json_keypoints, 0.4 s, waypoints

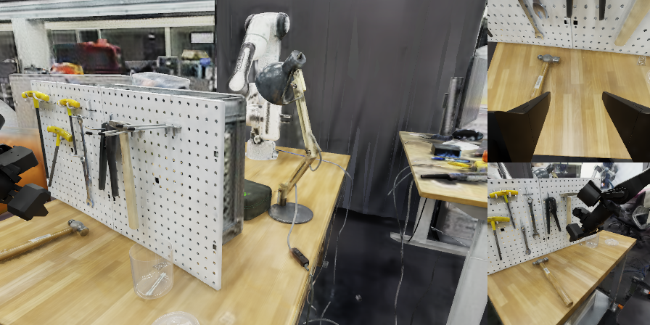R 454 211 172, 62 15 -77, 9 -99 -12, 66. Camera 155 -458 466, 84 45 -30, 48 -88 3
{"arm": {"points": [380.3, 193.3, 264.3, 450.8, 253.1, 176.7, 458.2, 168.4, 166.6]}}

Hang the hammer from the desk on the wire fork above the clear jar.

{"arm": {"points": [426.1, 273.8, 193.2, 495.3, 328.5, 102.6, 497.9, 250.1, 91.9]}}
